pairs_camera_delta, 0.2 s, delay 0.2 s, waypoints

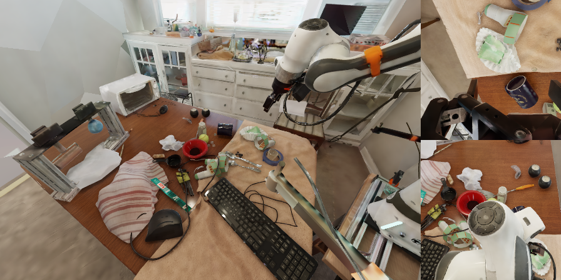R 288 -163 728, 1 46 89, -69 64 -33, 88. Camera 677, 0 -74 -68

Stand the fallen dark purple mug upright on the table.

position x=-70 y=+18 z=+84 rotation rx=-0.1 ry=-8.0 rz=-10.3
